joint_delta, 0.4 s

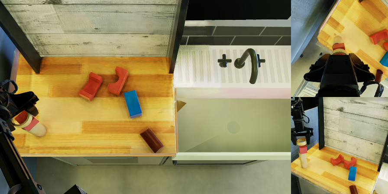R joints 41 23 -1 1 68 1, 286 241 236, 0 -1 -100, 62 -78 0, 40. Camera 150 3 817, 30 -1 -95, 2 -100 1

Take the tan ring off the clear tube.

R500488498500503502489
